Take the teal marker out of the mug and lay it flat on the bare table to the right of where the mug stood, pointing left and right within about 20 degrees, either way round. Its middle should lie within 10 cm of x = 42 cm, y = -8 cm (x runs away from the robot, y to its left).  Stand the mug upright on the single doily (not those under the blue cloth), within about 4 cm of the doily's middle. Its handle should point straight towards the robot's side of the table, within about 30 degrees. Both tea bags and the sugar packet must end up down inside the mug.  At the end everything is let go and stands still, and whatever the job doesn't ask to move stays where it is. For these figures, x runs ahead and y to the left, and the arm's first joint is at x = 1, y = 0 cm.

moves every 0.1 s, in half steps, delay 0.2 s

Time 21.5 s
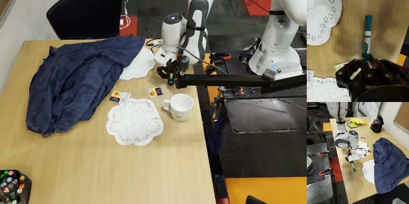C552 R517741471503600500600497506018e557573466

hold
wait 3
R502498501500502500524
R501498503500502500524
R500480500500516500524
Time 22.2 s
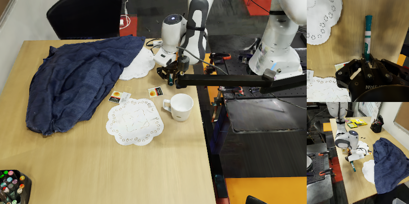C552 R517741471503600500600497507018e557573466

R500464500500532500516
R497452497500546500507
R496442494500552500500
R500440485501554498500
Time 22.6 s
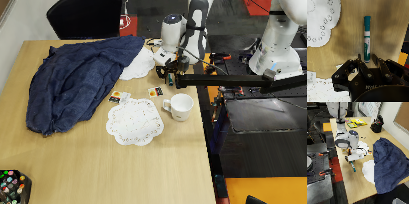C552 R516740471502600500600498499042e558572466

R503442477500556496500
R503448471498556495500
R504454469498556495500
R499460470497556497500
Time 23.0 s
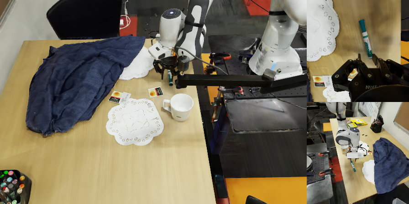C552 R512734471500600500597500474042e561569463

R493464469497558497500
R488468465497558497500
R484472464497558497500
R481476460495558496500
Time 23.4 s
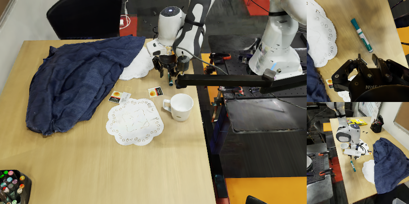C552 R511731468500600501588501452042e564567459

R480480460495556496500
R479484461495556496500
R478488463497558497500
R478496463497558497500
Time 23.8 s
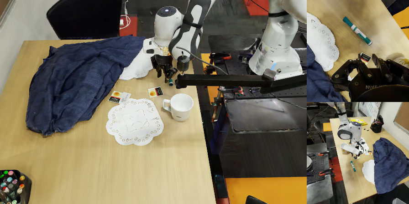C552 R506728464499600501570501428042e566566454

R480504464497554497500
R488508471497542497500
R492514477498532495500
R496518483498528495500
